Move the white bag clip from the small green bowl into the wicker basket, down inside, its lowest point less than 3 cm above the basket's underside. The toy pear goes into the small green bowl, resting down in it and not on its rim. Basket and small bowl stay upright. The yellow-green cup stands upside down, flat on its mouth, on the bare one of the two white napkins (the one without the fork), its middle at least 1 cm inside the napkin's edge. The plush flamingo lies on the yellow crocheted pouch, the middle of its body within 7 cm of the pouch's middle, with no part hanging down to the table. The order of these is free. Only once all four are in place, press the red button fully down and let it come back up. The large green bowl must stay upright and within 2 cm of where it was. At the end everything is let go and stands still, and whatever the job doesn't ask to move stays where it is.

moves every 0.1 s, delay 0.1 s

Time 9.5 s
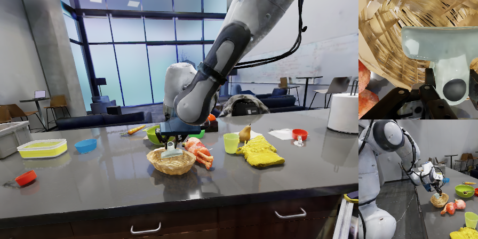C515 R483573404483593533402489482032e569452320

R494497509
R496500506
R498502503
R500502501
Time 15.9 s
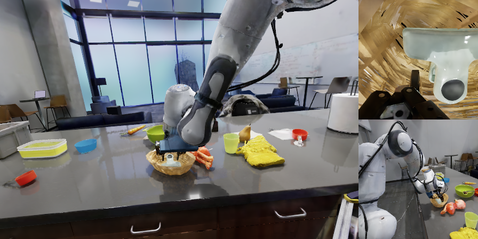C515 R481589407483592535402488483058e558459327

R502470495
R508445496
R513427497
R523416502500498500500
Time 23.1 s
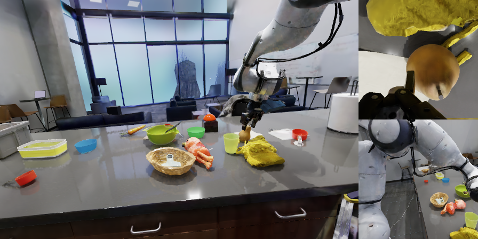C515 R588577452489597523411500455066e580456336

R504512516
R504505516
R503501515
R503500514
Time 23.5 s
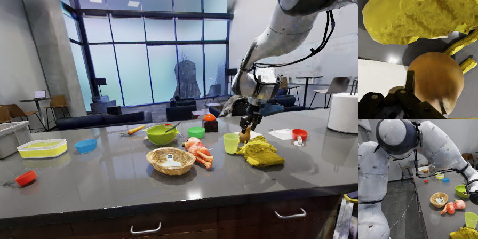C515 R588581453489597522410500456066e579458339

R503501513
R503502511
R502503507
R500503504
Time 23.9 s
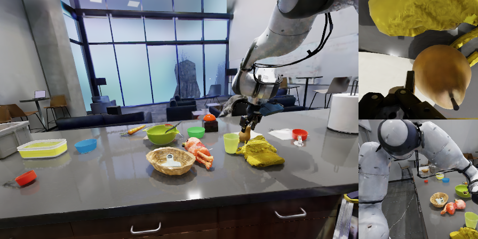C515 R589581456489596524411501455066e579459340

R498502501
R498500499
R498499497
R499498497
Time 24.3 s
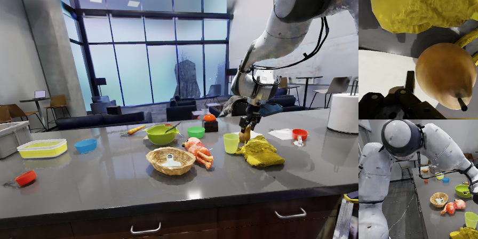C515 R589582457489597523411501455066e578460342

R500498497
R500498497
R500498498
R500498498
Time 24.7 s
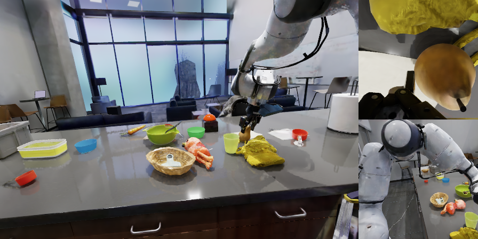C515 R589582457489597523411500455066e578460342

R500497498
R500497498
R500498498
R500499498
R501500498
R501500498
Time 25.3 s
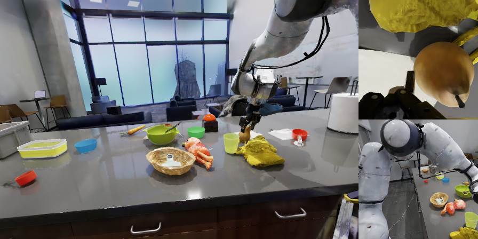C515 R589581457488597523411500455066e578460342

R501501498
R500501498
R500501498500500499460
R500500499500500499460
R500500499500500499460
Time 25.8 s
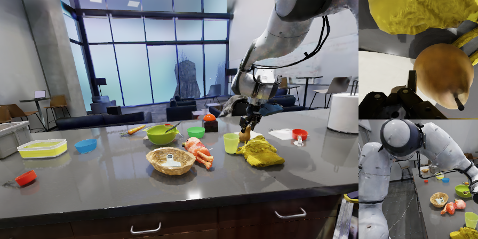C515 R589581456488597523411500455059e578460342

R500499500501500499460
R500500500500500499460
R500500500501500499460
R500499501501500499460
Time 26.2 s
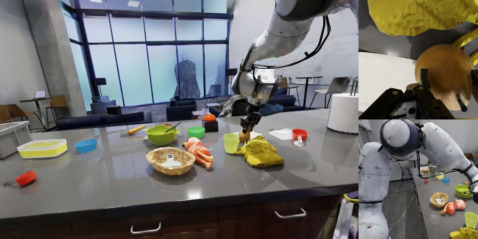C515 R589581456488597523411499455041e579459341

R500500501501500499460
hold
R502500501
R502500501
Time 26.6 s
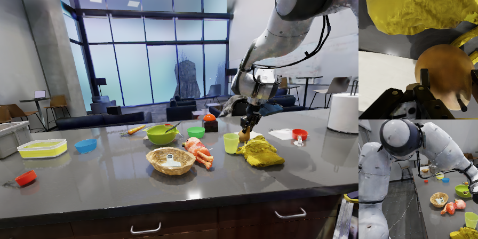C515 R588581456488597523411500455041e578459341

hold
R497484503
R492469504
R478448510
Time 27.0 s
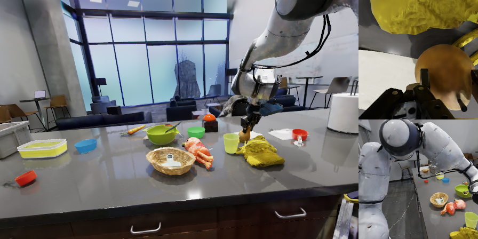C515 R589580456490597524411502454041e579459340

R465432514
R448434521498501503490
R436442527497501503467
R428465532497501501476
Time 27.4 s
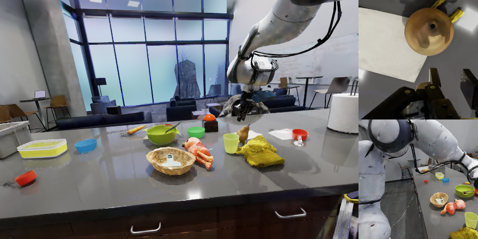C515 R578562461489596526411502454020e579456335

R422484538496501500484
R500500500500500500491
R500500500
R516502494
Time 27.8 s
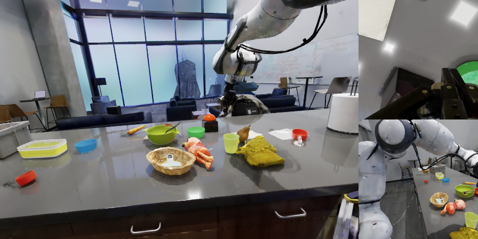C515 R562553467487595527411500454000e576457335

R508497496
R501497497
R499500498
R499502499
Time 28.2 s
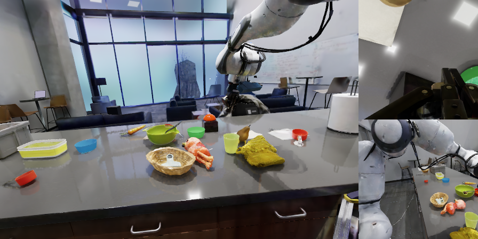C515 R565552466487595527411501455000e577456334

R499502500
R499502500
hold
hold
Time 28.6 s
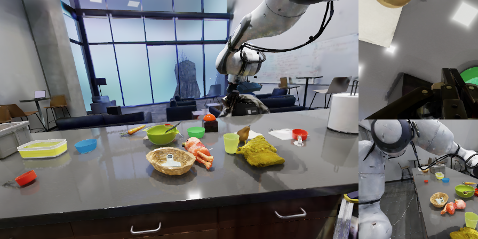C515 R564553465487596526411500455000e577456334

hold
hold
hold
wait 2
R510494497500498501540
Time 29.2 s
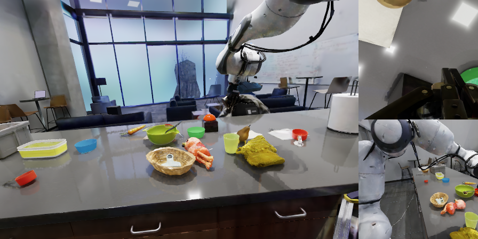C515 R565553465487596526411500454000e578456334

R520487493500496500540
R540496484499491500540
R556507474497487500540
R560519468496485500540
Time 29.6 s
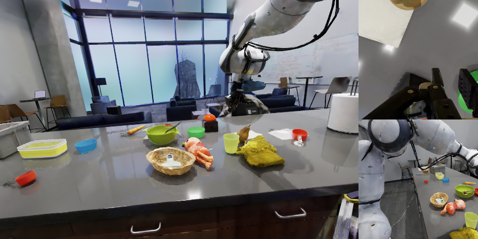C515 R572552465487595527414502449024e580455334

R556525468496485501538
R539522473496488502529
R524517479497490503521
R509509487498494503513
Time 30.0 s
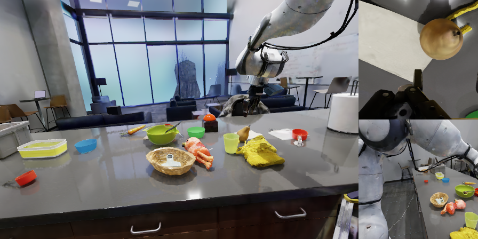C515 R590559457487597522422503438057e585454333

R499502492499497504505
R495499495499499504500
R494498496499500504500
R494498496499500504500
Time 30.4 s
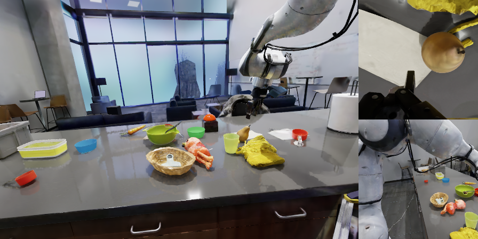C515 R593561456486597521424503435066e586454333

R494498496499500504500
R495497497499500503500
R497498498
R499498499
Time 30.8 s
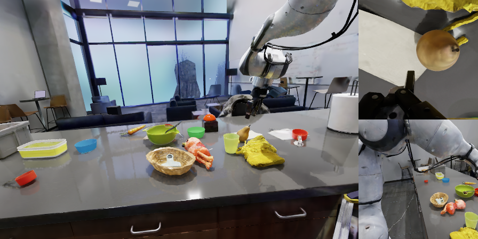C515 R591561455483597520424500435066e586454332

hold
hold
hold
hold
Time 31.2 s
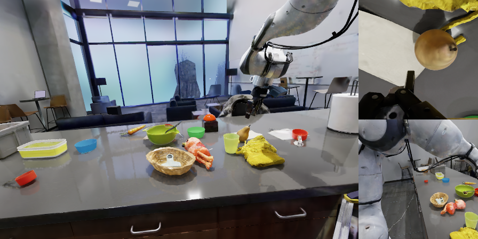C515 R591560455482596520424499435066e586453332

hold
hold
hold
hold
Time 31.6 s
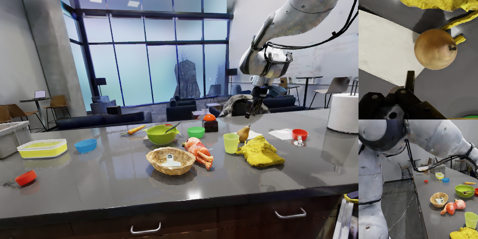C515 R591560455482596520424500434066e586453332

hold
R500512497504508503500
R498522493508515505500
R497534494510517506500
R494541494510517505500
R493538499508511503500
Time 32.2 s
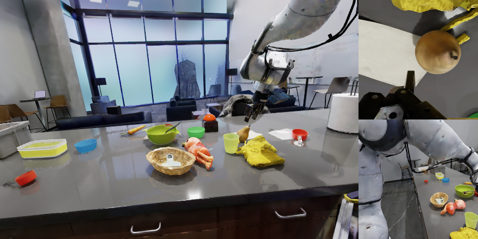C515 R590566454480594527417498444066e586453332

R494535506505506500500
R497530511503503499500
R500527514503502498500
R503519513502501498500
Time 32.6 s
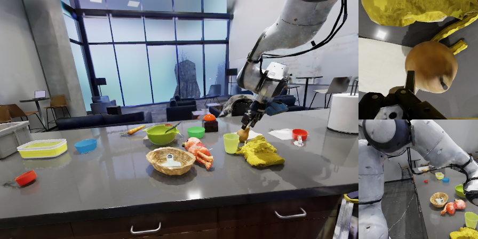C515 R587576453478592532414497450066e583455335

R505511513502501497500
R505505512502501498500
R505502511503501498500
R505502509503501498500
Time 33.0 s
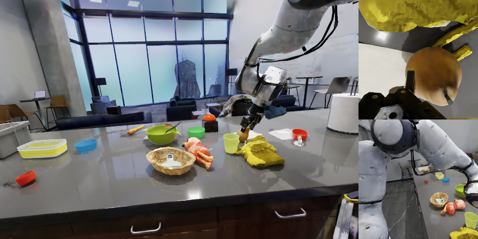C515 R587579454479592532414498450066e582457337

R505502508502501498500
R504503507
R502502505
R501502503
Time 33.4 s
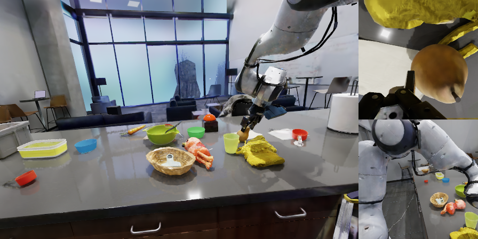C515 R588579455480592534413499450066e582457338

hold
hold
hold
hold
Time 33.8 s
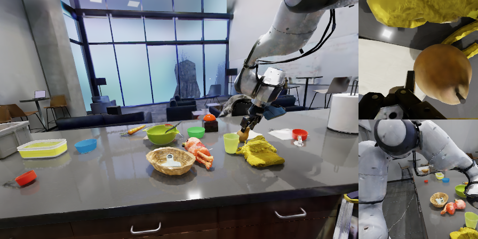C515 R588580456481592534413500450066e582458339

hold
R500498499500500500460
R501496498500500500460
R501496498500500500460
R501497498500500500460
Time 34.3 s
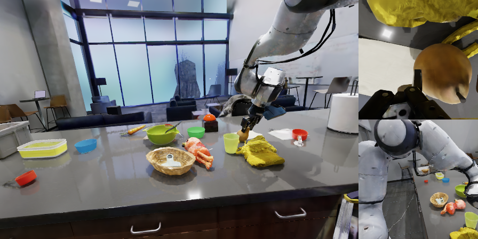C515 R588580456481592534413500450045e582458339

R501497498500500500460
R501497497500500500463
R501490497500500500464
R501482497500500500464
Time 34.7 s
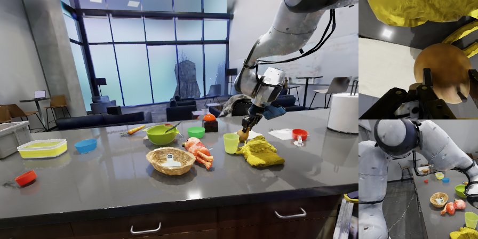C515 R588580456481592534413500450036e582457339

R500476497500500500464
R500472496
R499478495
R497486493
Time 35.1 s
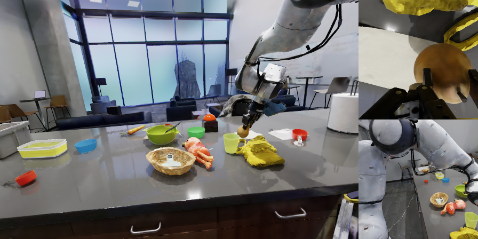C515 R589575458482592536413502450033e583456337

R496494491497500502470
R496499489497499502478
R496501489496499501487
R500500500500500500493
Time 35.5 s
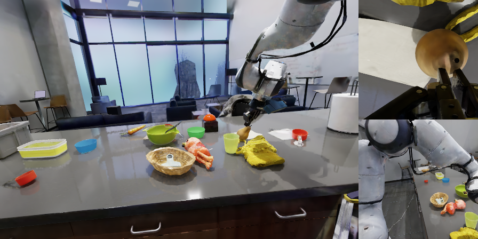C515 R589572458482591536413502451004e584455335

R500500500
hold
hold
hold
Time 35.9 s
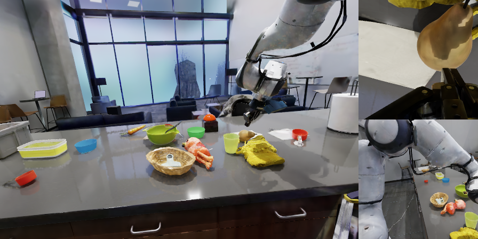C515 R589572458482592536413502450000e584455335

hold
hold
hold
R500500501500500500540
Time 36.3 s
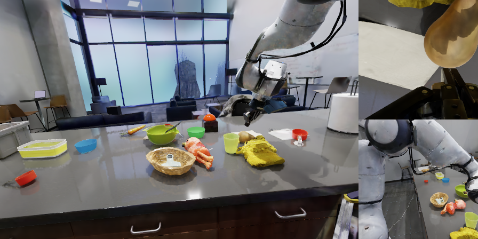C515 R589572458482592536413502450000e583455335

R500500500500500500540
R500500500500500500540
R500501500500500500540
R500501500500500500540
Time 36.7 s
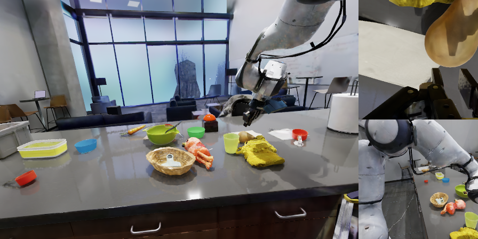C515 R589572458482591536413502451024e583455335

R500501500500500500540
R500500500500500500540
R500500500500500500539
R500500501500500500531
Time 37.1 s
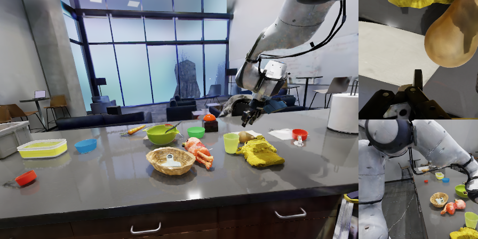C515 R589572458482591536413502451057e583455335

R500500501500500500522
R500500501500500500514
R500500501500500500506
hold
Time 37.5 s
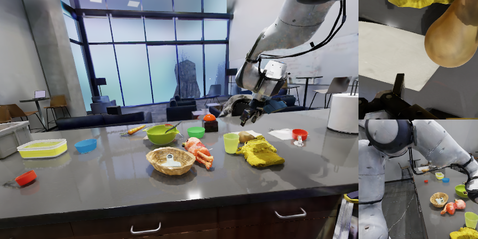C515 R589572458482591536413502451083e583455335

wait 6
R497510500503505502500
R493519500506509504500
R491528499507511505500
R491535498506510504500
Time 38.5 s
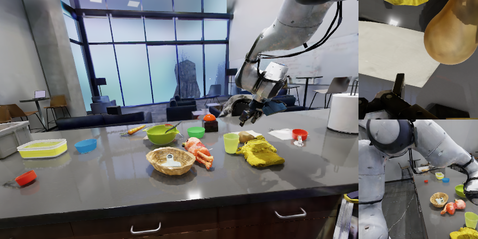C515 R587574459481589541410501456083e583456336

R496535500504506502500
R500532503502503500500
R502528506
R502524509
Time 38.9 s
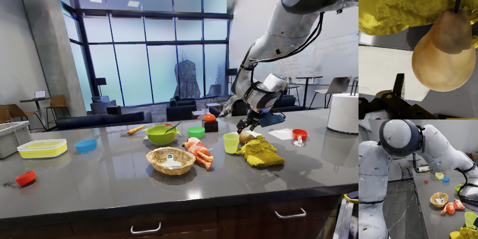C515 R585584457482587546407500463083e580459341

R501520510
R500518510
R500512509
R500507508
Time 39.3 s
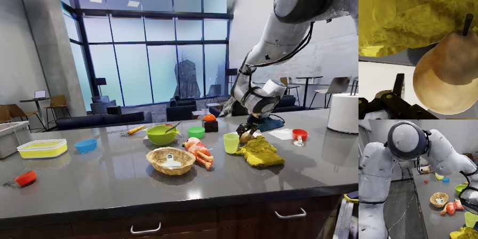C515 R585590458482587546407500463083e579462345

R500503508
R500501507
R501500505
R501501503
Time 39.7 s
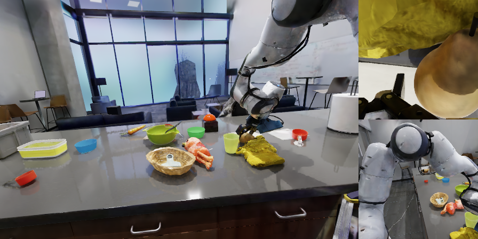C515 R585591459482587546407500463083e579463346

hold
hold
hold
hold
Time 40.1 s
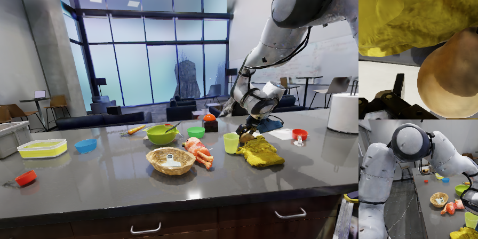C515 R585591460482587546407500463083e579463347

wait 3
R499500499
R499501500
R498502500
R498502500
R498502500
R499502501
hold
hold
R500500501500500500460
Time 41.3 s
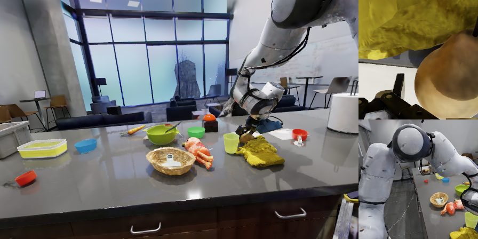C515 R585592460482587546407500463083e579463347

R500500500500500500460
R500500500500500500460
R500500500500500500460
R500500500500500500460
